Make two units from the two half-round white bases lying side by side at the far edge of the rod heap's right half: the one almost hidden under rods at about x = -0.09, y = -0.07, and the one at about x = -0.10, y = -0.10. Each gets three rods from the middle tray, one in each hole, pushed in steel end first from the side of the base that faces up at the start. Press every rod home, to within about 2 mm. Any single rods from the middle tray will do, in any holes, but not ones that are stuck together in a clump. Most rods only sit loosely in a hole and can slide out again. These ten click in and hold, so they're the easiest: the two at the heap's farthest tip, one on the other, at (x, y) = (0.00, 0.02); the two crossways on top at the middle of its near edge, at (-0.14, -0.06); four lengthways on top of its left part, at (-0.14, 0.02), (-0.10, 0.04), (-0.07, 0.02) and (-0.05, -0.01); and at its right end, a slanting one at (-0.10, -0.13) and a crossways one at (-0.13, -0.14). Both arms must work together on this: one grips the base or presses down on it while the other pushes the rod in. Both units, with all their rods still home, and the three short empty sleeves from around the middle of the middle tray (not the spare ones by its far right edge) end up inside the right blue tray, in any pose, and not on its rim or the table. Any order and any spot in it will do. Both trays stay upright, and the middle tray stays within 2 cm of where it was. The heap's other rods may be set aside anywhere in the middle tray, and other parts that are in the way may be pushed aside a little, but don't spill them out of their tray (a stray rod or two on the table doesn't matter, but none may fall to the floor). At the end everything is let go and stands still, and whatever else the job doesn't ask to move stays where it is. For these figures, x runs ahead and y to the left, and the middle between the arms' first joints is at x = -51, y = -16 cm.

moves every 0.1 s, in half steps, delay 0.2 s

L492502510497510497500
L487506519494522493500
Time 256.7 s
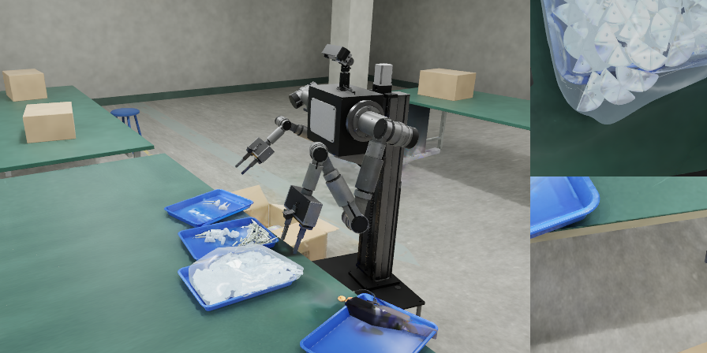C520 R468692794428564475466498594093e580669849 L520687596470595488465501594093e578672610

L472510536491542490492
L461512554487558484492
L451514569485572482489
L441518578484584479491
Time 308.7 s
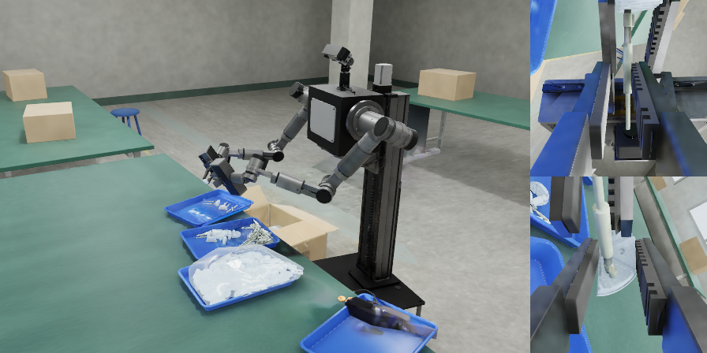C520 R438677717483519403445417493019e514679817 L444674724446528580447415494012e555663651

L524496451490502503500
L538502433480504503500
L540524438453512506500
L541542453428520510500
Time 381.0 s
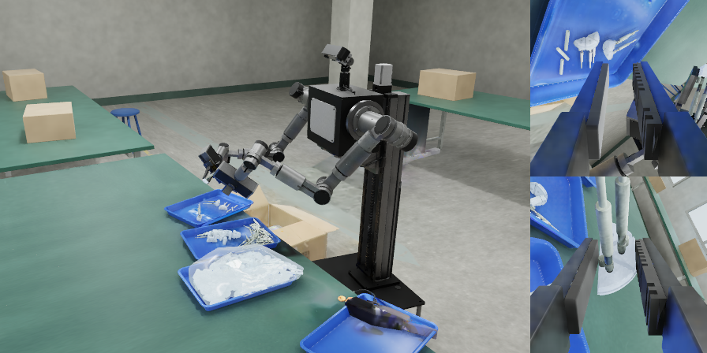C520 R437676718484518403446416494019e515679814 L461682694465567566415448508014e551660642

L561552410442466455505
L560552407441464459500
L553550419447466465500
L547548430450470473500
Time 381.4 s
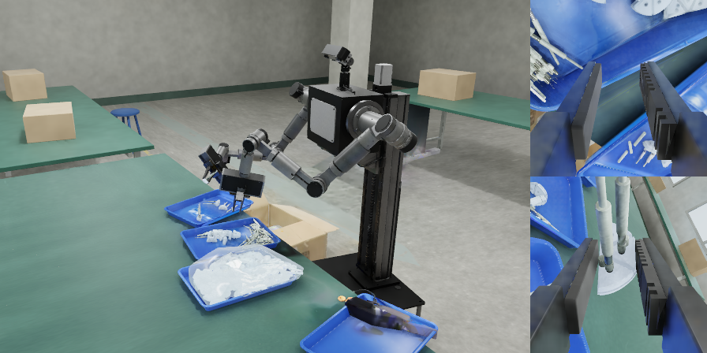C520 R437676718484518403446416494019e515679814 L474695674485596524401485498021e546654643

L528550464468482484500
L510550495486492493500
L505538504494496498500
L500524506
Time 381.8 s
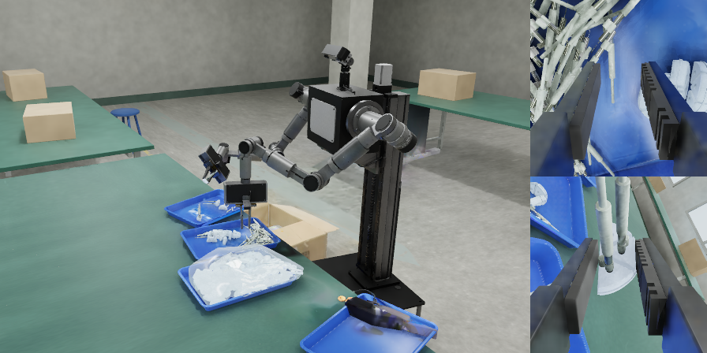C520 R437676718484518403446416494019e515679814 L482706663500600493402499482021e544651647

L500514504
L501508503
L500504500
hold
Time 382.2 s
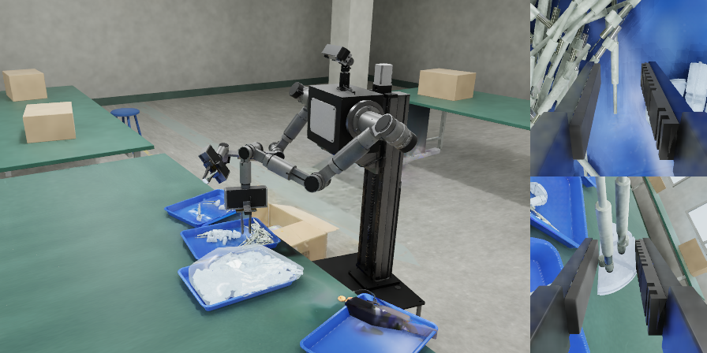C520 R437676718484518403446416494019e515679814 L482711664500600492402498481021e545652648

hold
hold
L500508504498500499490
L503518510494498498490
L502520505496498499494
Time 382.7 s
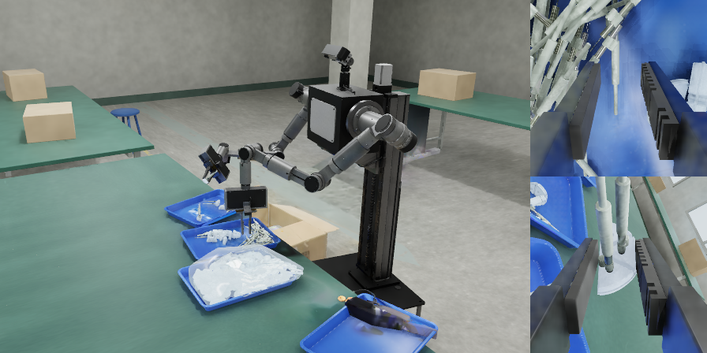C520 R437676718484518403446416494019e515679814 L482711665500600491402499481021e545652648

L501520498
L501514498
L501508498
L500506500
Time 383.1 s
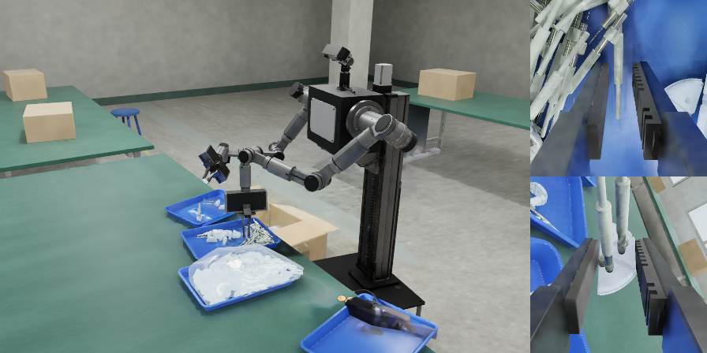C520 R437676718484518403446416494019e515679814 L482715666501599489402499480013e545652650

hold
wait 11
L497498503
L496494505
L499502502
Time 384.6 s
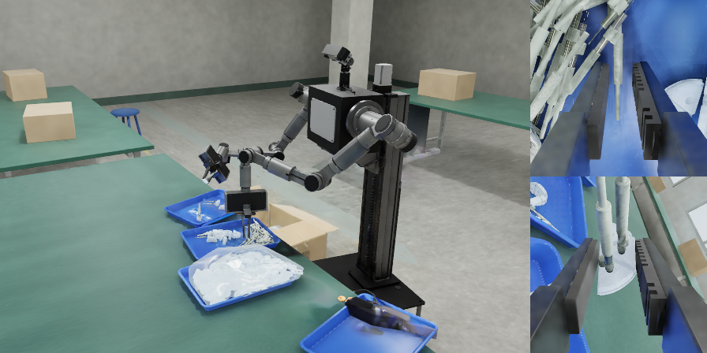C520 R437676718484518403446416494019e515679814 L482715666501599489402499480013e545652650

L501510496
L501506498
hold
hold
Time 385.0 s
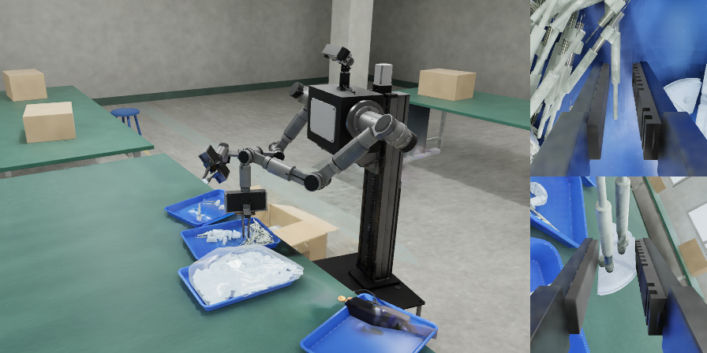C520 R437676718484518403446416494019e515679814 L482715666501599489402498480013e545652650

hold
L501504498
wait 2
L501504503498502499500
L502504505
L501504503
L502504501
L501504503
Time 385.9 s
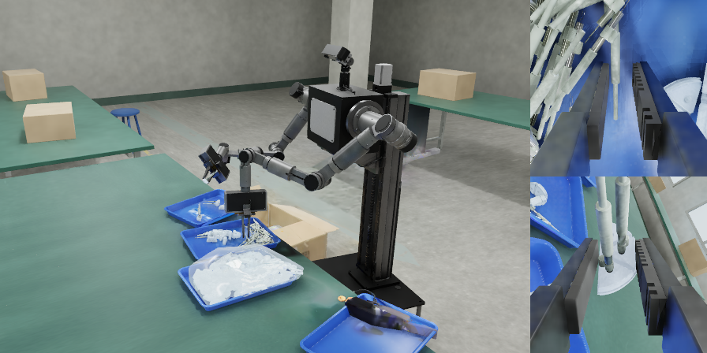C520 R437676718484518403446416494019e515679814 L482715666500599487402498481013e545652650

L501504503
L504506501
hold
hold
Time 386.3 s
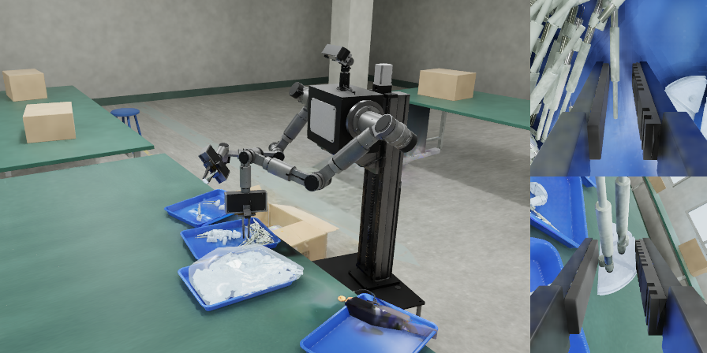C520 R437676718484518403446416494019e515679814 L482716666500599488402498481012e545652650

L503500497
L507500494
L507500494
L506500496
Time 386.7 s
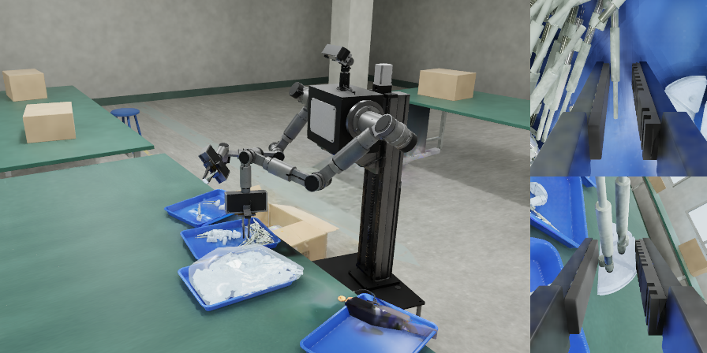C520 R437676718484518403446416494019e515679814 L482716666500599488402498481012e545652650

L503502497498500499488
L501502498498500499488
L501500496
hold
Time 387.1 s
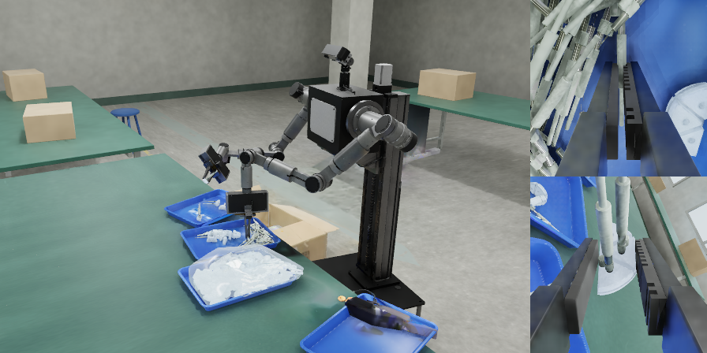C520 R437676718484518403446416494019e515679814 L484716666501599488402499481003e546653650

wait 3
L498498512504500500498
L495496524510500502498
L497494520516500504498
L499494508518500502498
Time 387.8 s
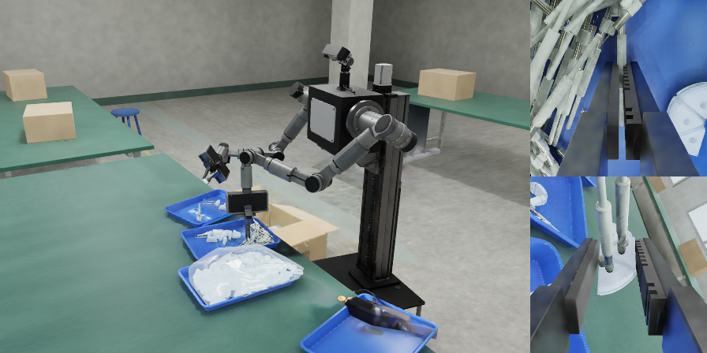C520 R437676718484518403446416494019e515679814 L483716667501599489402499481003e546653650

L500496506520500503498e509516471
L496494511521500506498e510516474
L497480508516500504498
L499466504508500501498
